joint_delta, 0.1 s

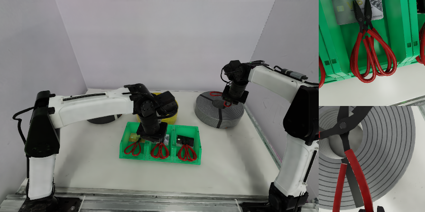R joints 13 110 101 -63 17 41, 437 -350 172, 35 -21 -91, -51 -86 0, 8. L joints -63 115 107 -71 -4 -49, 208 24 159, 15 -14 -98, -25 -96 10, 18. Camera -170 7 662, 76 1 -65, 2 -100 1

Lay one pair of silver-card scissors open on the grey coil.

R465574587443512532492 L478516511448452419499
